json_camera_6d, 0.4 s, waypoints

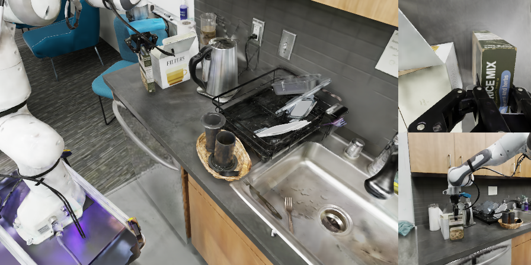R -235 -323 1126, 0 72 70, -92 27 -28, 26. Camera 851, 0 -71 -70
{"arm": {"position": [-0.235, -0.323, 1.126], "rotation": [0.390, 0.642, -0.660, -0.921, 0.270, -0.281], "gripper": 0.026}}

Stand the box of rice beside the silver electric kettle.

{"arm": {"position": [-0.211, -0.258, 1.008], "rotation": [0.174, 0.691, -0.701, -0.985, 0.124, -0.122], "gripper": 0.000}}
